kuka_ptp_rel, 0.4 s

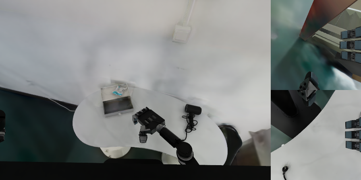R joints 85 -97 -88 -75 64 14 -85, 349 -55 168, -30 -11 -95, -95 6 30, 114, tips -111 -40 144, -161 -173 131, -136 -196 130, -109 -214 123. L joints -118 -36 -93 -35 74 -55 20, 180 954 154, 2 0 -100, -88 47 -2, 97, tips -111 48 142, -147 159 135, -120 177 135, -95 197 127. Torso joints 190. Base. Camera 42 0 956, 64 0 -77, 1 -100 2

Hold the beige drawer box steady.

L: GRIP(96.0)
SET_base({forward 14.0, left 14.8, turn_left 1.94})
